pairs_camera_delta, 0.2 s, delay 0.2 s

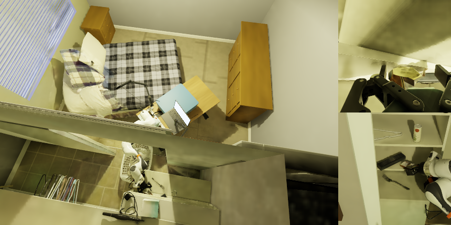R -231 853 1749, 38 87 31, 89 -44 15, 87. Camera 2770, 0 -36 -93

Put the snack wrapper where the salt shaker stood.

position x=-1 y=+9 z=-8 rotation rx=-1.5 ry=-0.2 rz=+1.2 grip=-31
